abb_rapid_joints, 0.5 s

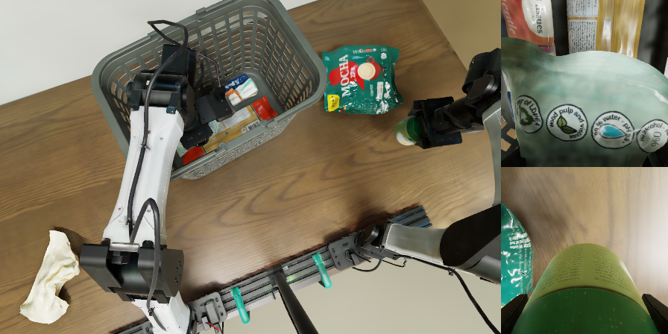R joints -42 87 70 -65 -3 61, 220 -441 157, 12 -6 -99, -96 23 -13, 67. L joints -26 123 118 -76 0 57, 407 59 164, 14 -6 -99, -98 -14 -13, 55. Camera 157 25 776, 19 -9 -98, -36 -93 1
T_ROB_R: MoveAbsJ [-42.1,87.2,69.7,-65.3,-2.5,61.4], vmax, fine, tool0;
T_ROB_R: g_MoveTo 66.8;
T_ROB_L: MoveAbsJ [-25.8,123.3,118.2,-76.2,-0.4,57.3], vmax, fine, tool0;
T_ROB_L: g_MoveTo 55.3;

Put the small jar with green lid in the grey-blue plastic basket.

T_ROB_R: g_MoveTo 26.5;
T_ROB_L: MoveAbsJ [-26.2,128.3,112.2,-71.4,-0.4,56.2], vmax, fine, tool0;
T_ROB_L: g_MoveTo 14.4;
